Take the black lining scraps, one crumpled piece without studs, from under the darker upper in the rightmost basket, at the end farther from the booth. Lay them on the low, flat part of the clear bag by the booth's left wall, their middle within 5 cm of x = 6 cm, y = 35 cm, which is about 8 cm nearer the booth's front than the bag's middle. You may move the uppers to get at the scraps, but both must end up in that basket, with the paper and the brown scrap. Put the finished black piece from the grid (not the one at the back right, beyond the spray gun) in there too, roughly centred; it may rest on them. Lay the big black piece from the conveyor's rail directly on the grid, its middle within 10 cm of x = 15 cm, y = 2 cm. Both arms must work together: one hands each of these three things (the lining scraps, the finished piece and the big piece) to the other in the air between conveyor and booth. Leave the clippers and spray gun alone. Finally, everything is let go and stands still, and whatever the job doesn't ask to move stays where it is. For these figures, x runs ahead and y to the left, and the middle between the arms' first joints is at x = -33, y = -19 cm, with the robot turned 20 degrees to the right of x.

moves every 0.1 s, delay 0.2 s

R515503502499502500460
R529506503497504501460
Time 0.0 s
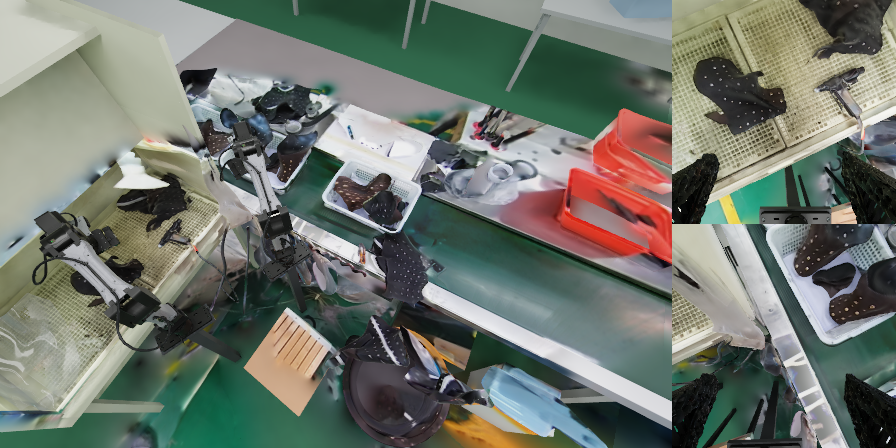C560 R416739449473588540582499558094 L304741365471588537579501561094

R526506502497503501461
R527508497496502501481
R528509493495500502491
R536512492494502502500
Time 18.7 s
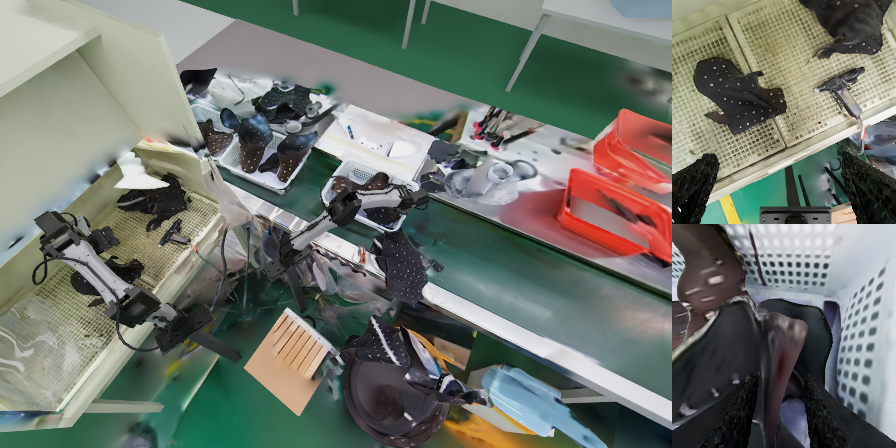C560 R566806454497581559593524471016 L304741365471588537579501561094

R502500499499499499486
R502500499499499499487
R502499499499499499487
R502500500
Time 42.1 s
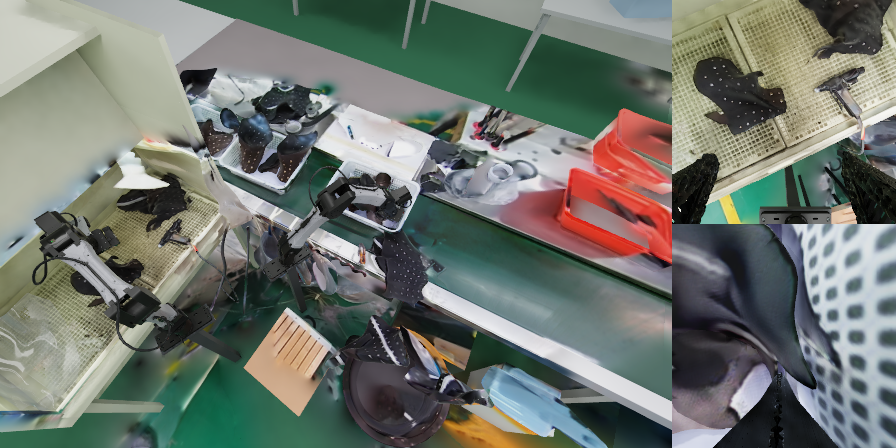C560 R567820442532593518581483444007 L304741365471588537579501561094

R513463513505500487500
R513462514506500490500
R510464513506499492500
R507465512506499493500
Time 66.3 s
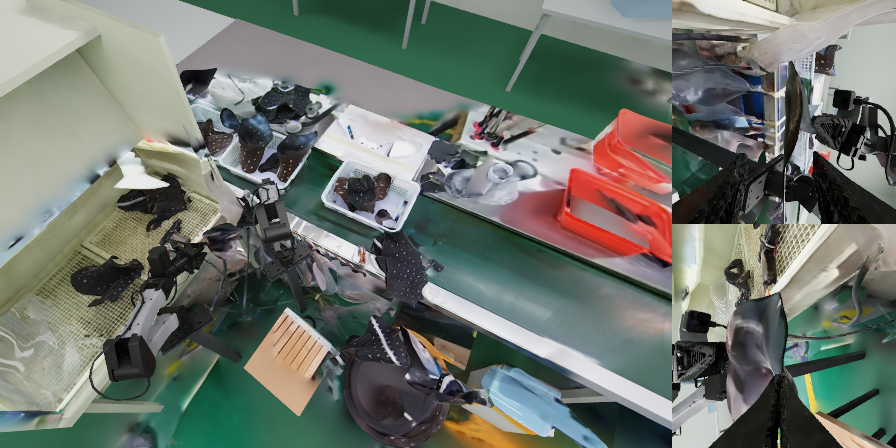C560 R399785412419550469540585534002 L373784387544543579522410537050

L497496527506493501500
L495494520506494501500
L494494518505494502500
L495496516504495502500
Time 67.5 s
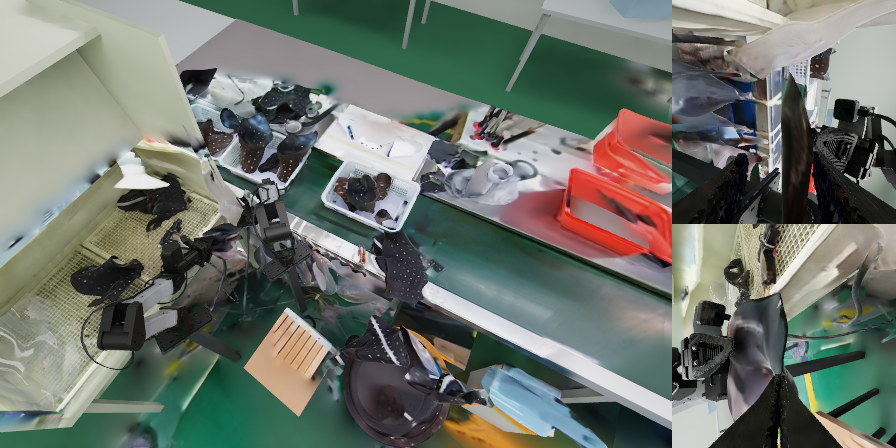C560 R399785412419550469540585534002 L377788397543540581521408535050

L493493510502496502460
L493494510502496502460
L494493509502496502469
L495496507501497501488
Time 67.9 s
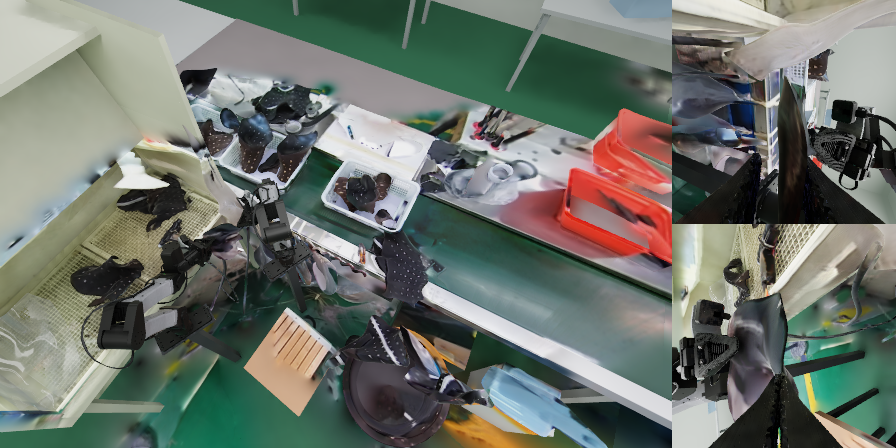C560 R399785412420551469541585534002 L377787398542539582521408533012

R499498499 L495496506501497501490
R499498499 L495496505502497501490
R499498498 L496496504502497501490
R500498498 L496496504502497501490
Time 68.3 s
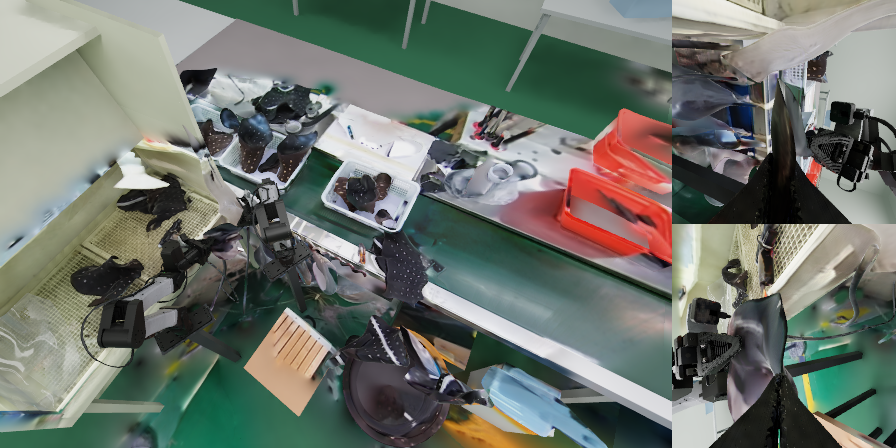C560 R399785412420551470541584535002 L377788398542540582521408534011

R500498498 L496496504502497501490
R500498498 L496496504502497501490
R500498498 L496496503
R500498497 L496496503
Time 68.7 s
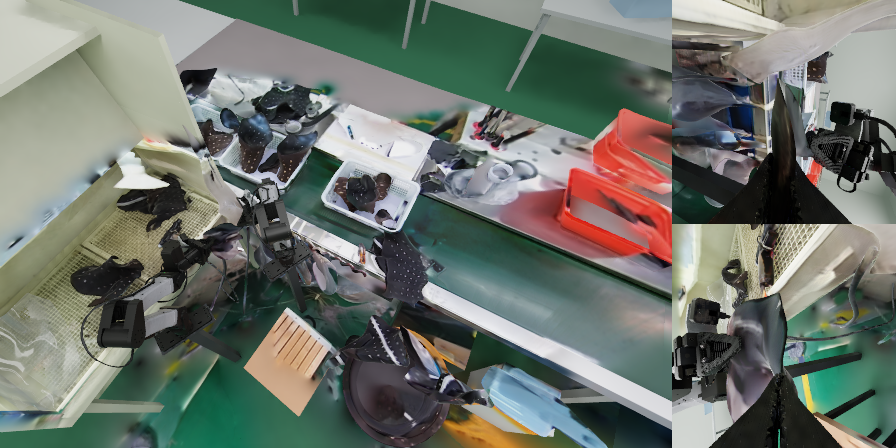C560 R399785413420551470541584535002 L377788398541540582521408534011

R500498497 L496496503
R500498497 L497496503
R500498497 L498496503
R500498497498500500540 L498496502
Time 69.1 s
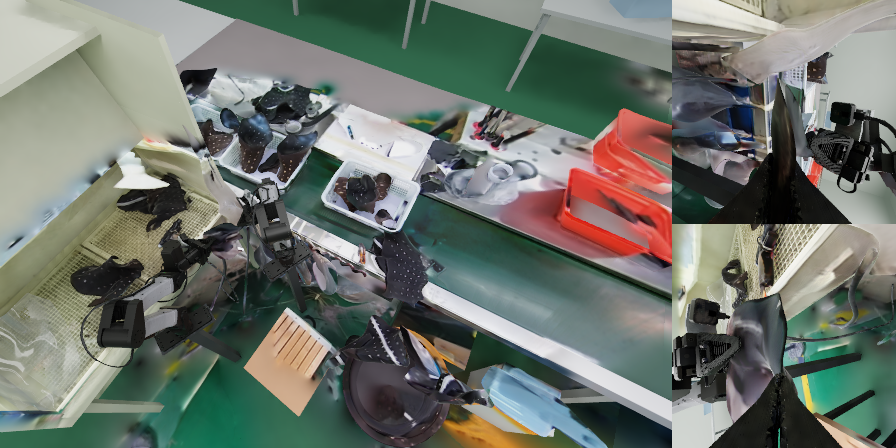C560 R399786413420551470540584536002 L377788399541540582521408534011

R500498497498500500540 L497496502
R500498497498500500528 L499497501
L505502496499504498490
L507505494498505498490
R499499502 L506506494498505498490
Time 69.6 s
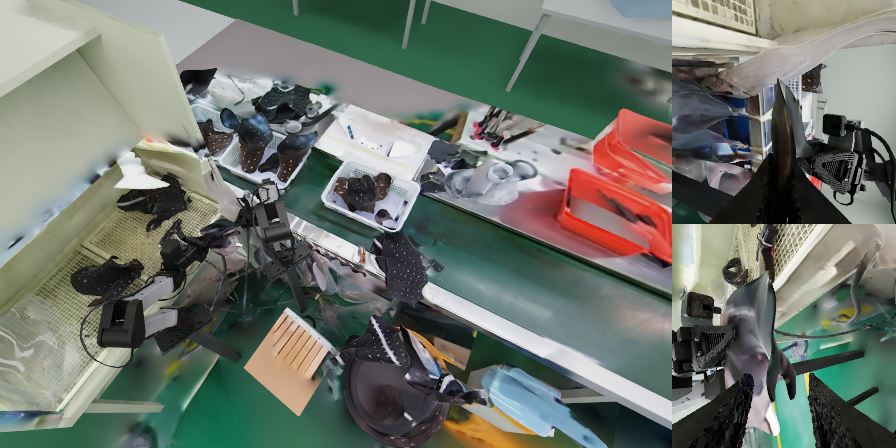C560 R399785412420551469541585533044 L374785401535538586521408532011

R499499502 L506506494497504498490
L506506494497504499490
R510493505 L505506495498503499490
R520488509 L503506495498502499490
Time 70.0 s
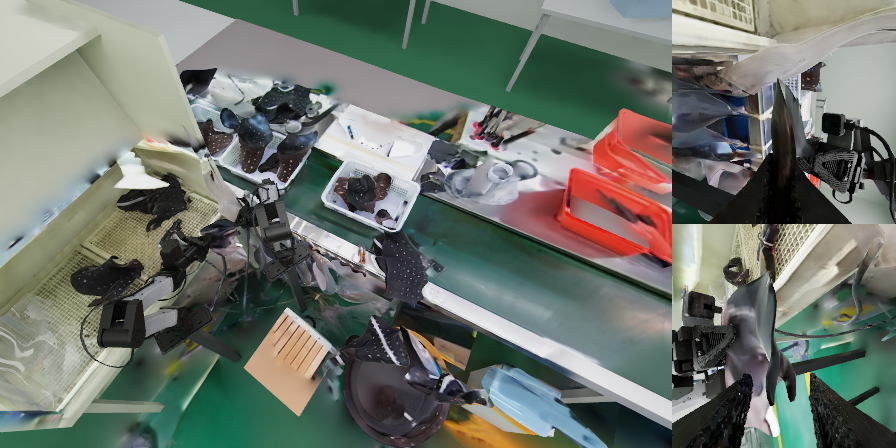C560 R399785412420551468541585533044 L375785401537537585521407532011

R530481514502501500492 L502506496
R536479515502499500492 L501506497
R528485505502496499500 L500506497
R525489508504499498500 L491503497499497500490
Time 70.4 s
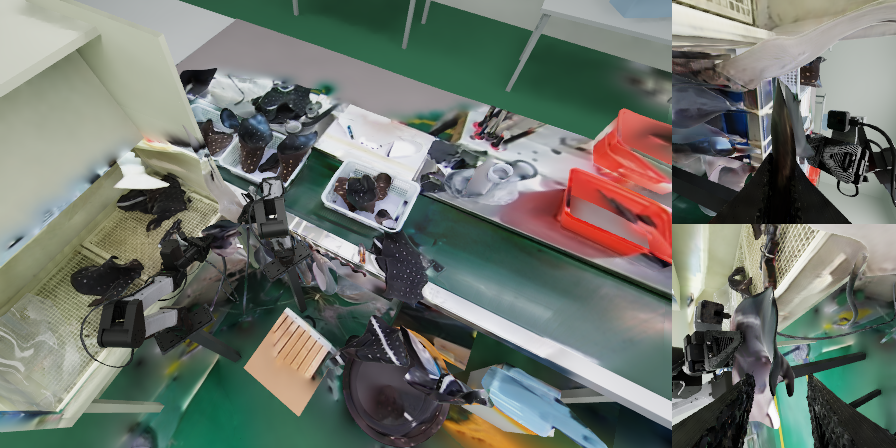C560 R405781416417549473541586531038 L376785400539537584521407531011

R524491515506503497500 L483499497500494500490
R522492520506506497500 L481497497501493500490
R522495528507509496500 L473492496503490500490
R521498531508512496500 L466491494504486499490
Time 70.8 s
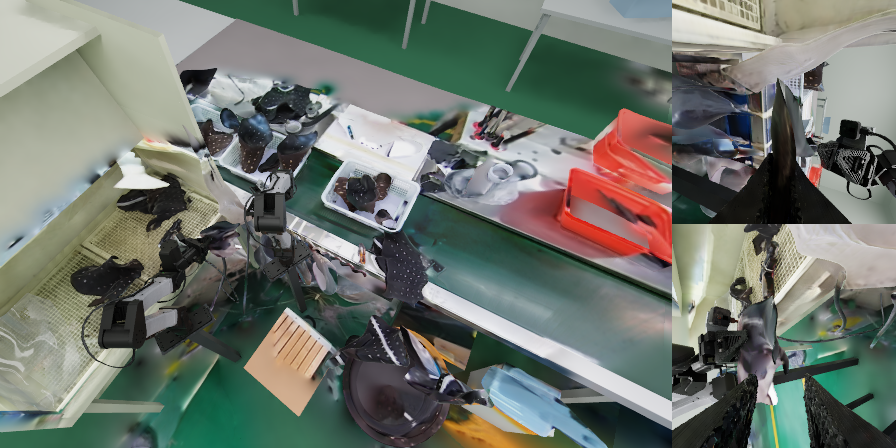C560 R413776423416551482543584534036 L372786400536538586519407533011

R518500527506510496500 L470494495503488499490
R518500530508512496500 L468494493503487499490
R518498534509513497500 L464495493502485499490
R519497537510514497500 L461494492502484499490
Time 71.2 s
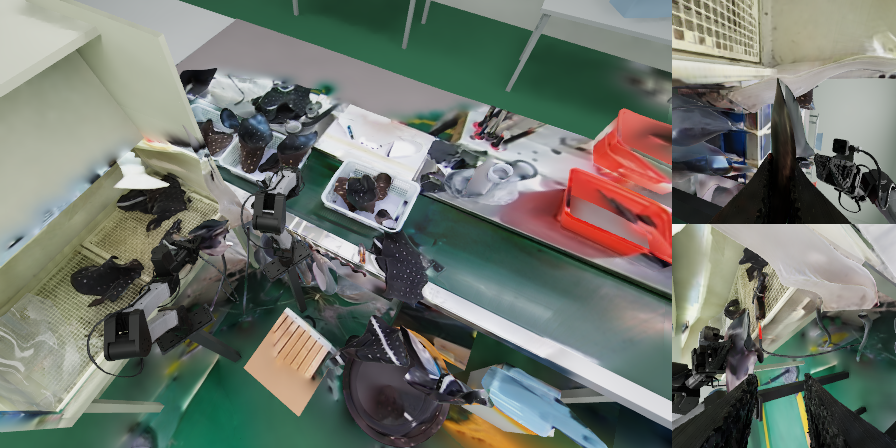C560 R417775429415552493547582533036 L363784398525533591514406531011

R520493541512516498500 L460494491502483499490
R521489543513517498500 L459497489502482499490
R521488541513516498500 L461499489501483499490
R525484543514517499500 L459499487501482500490
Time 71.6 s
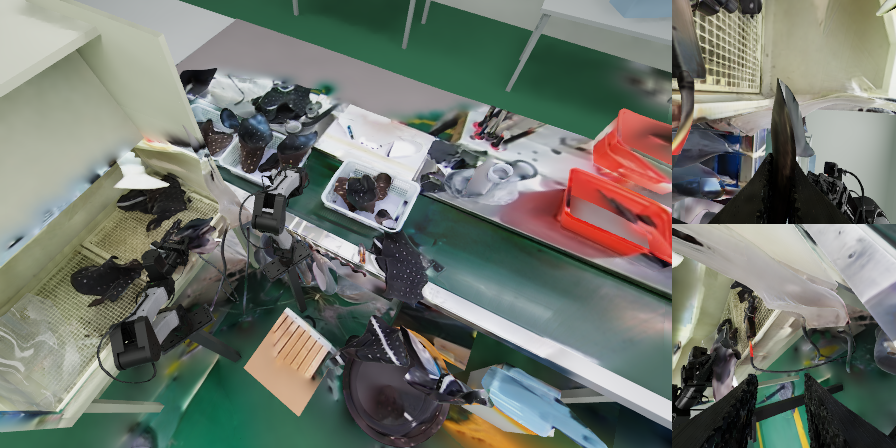C560 R422775438416553508553579530036 L350781396509530595508405529011

R528482544514518500500 L458498487501480500490
R528482542514517500500 L461498487501481500490
R533483539513516499500 L462499486501481499490
R539483538512516499500 L460500484500481499490
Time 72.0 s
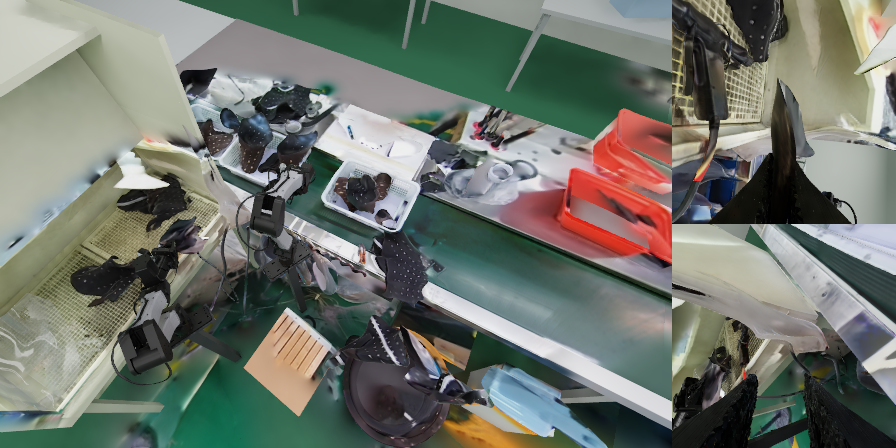C560 R428772447418552526558577526036 L338780392493528596502404528011

R544484537511517499500 L458500483500480499490
R547492531507515499500 L459499482500480500490
R549501525503513499500 L461499481500480500490
R551505521500511499500 L461499480500480500490
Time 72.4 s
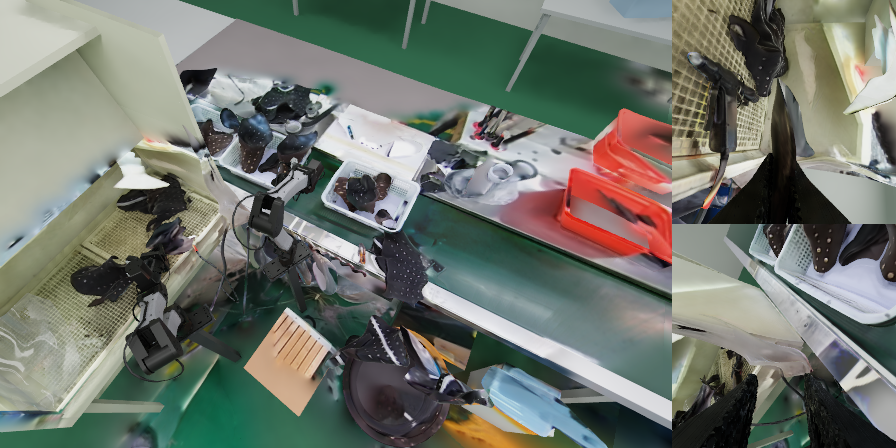C560 R438768455424549543561576522036 L326780388476527593496404527011

R537504514501507498500 L472499484500485500490
R536505507500504498500 L472499483500485500490
R538507502498504499500 L470499481500484499490
R547511501496505499500 L464499477500481499490
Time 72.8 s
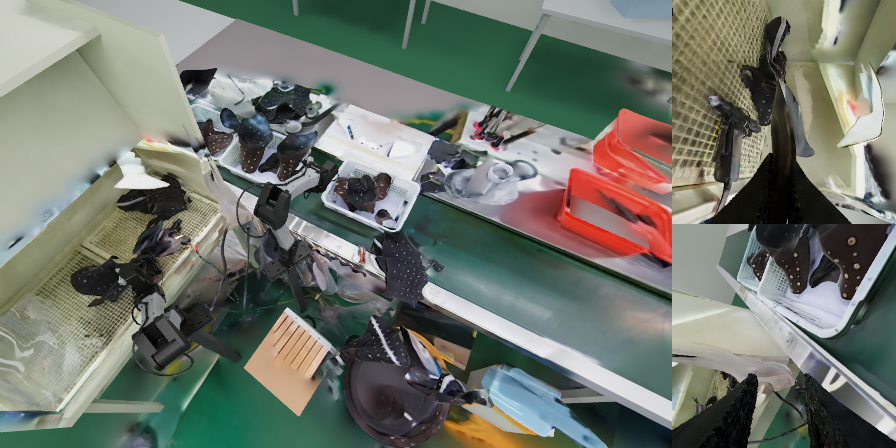C560 R450770459428549550562578513036 L317780384463527589492404526011

R535510499496503499500 L472499482499484500490
R534510496496502499500 L473498482499484499490
R537510495495502499500 L470498480499483499490
R546512495494503500500 L464497474499480499490
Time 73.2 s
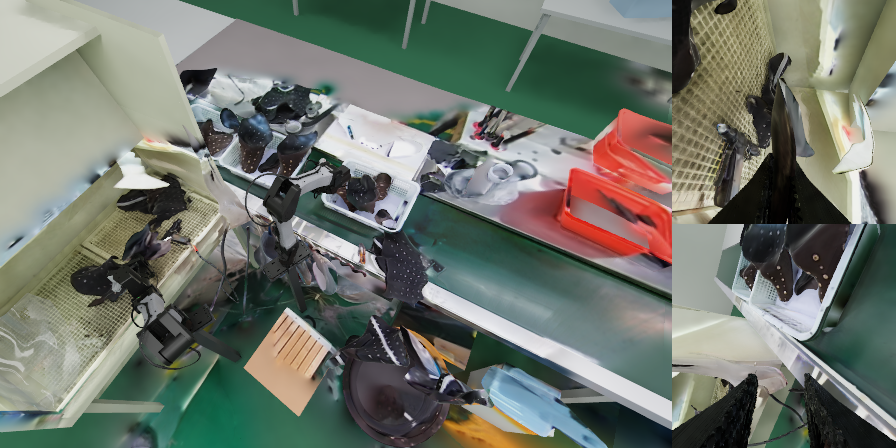C560 R462772460430549553560579506036 L309780379452527583487404524011

R536512494495502500500 L471496480499484500490
R533511493495502500500 L472493480500484500490
R535510492495503500500 L470492478500484500490
R544511494495504501500 L463490473500480500490
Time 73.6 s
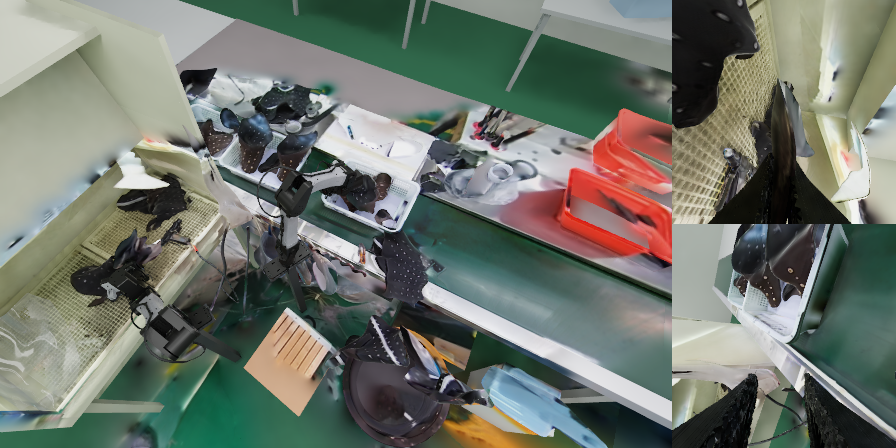C560 R474774460432549555559581500036 L301782372441530575481405523011

R536511493496503501500 L470487480500484501490
R534512492496503501500 L471485480501484502490
R535511492496504501500 L470485476501483502490
R544512493496506500500 L464487469500480501490
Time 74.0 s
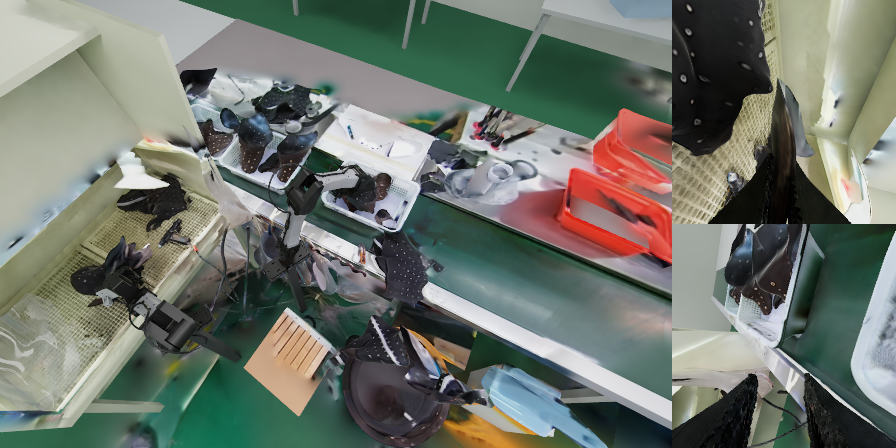C560 R486776460435549558557582495036 L294783366432532566476405521011

R535512492496505500500 L471485477500484502490
R534513490495505501500 L472484476500484502490
R535514490495505501500 L471484473500483502490
R544515491495507501500 L466486466500480501490
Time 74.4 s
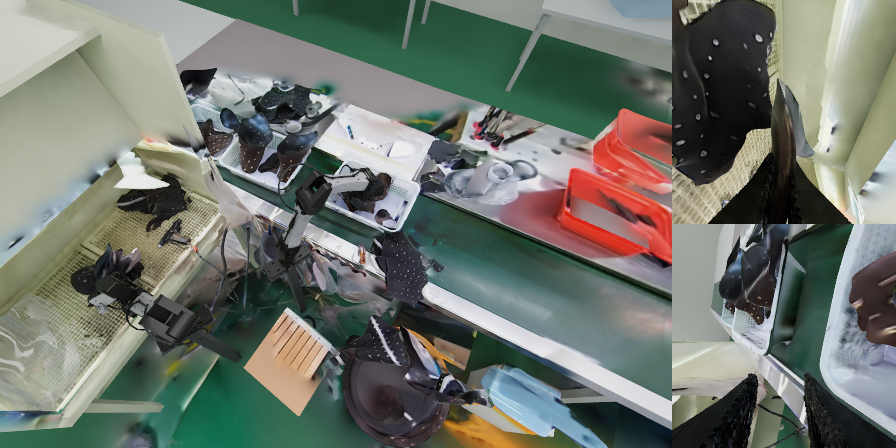C560 R497777459439549563556582490036 L287783359424534555471406518011

R534515490495506501500 L473487474500484502490
R534516489495507501500 L474487473500484502490
R536516488494507502500 L473485470500483502490
R545518488494509501500 L468483463500480502490
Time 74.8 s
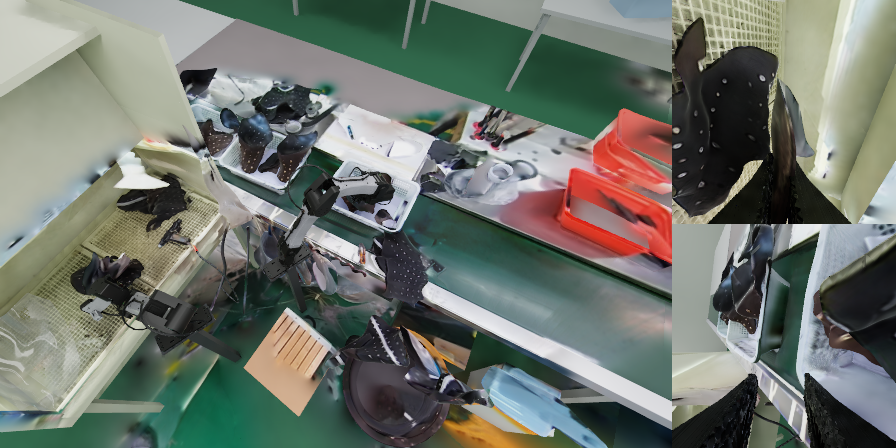C560 R508779458445550567556581486036 L281784351418537544466407514011

R536518488494508502500 L474482472500484503490
R534519487494508503500 L476485471499484503490
R537520488495509502500 L475486467499483502490
R545522487495510501500 L471486460499480502490
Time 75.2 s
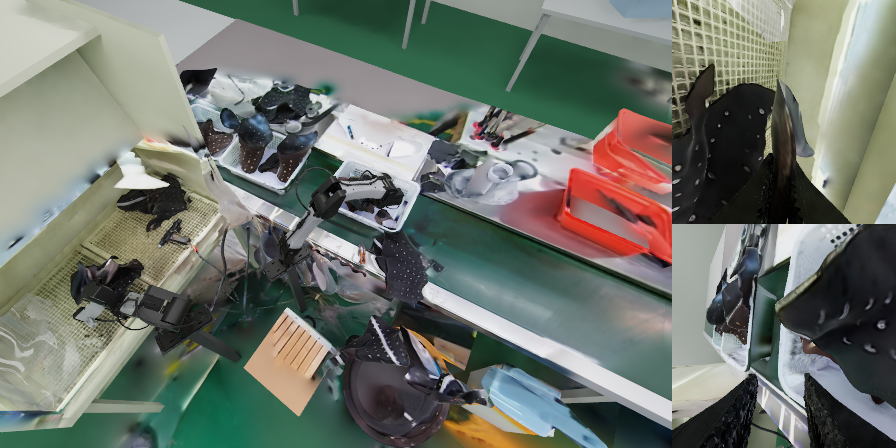C560 R519781457451551571555581480036 L274783343413538532463408509011

R536521487495509502500 L475484468499484503490
R538522487496509500500 L477485468499484503490
R541523488496510499500 L476485464499483503490
R549526489496511498500 L473485457499480502490
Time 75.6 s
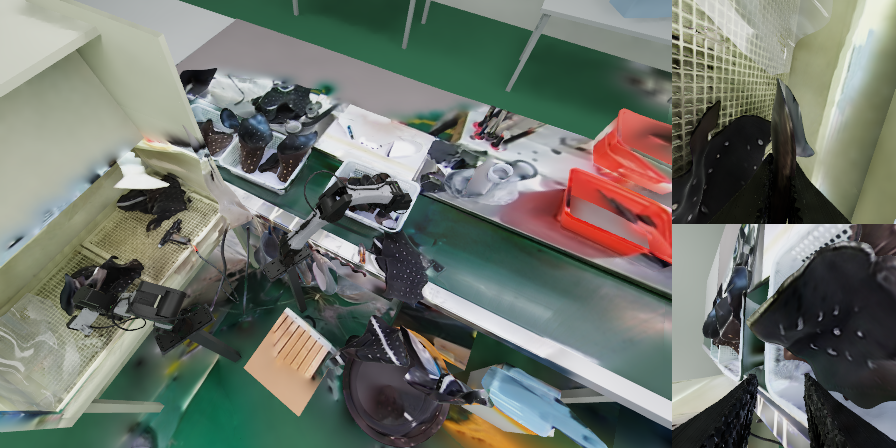C560 R529784454456551574551582474036 L269784334411541519459409505011

R541525489497510498500 L478484466499483503490
R539529494497510499500 L478485465498483503490
R539533500497510498500 L478489460498482502490
R544537504498510498500 L475490452498479502490
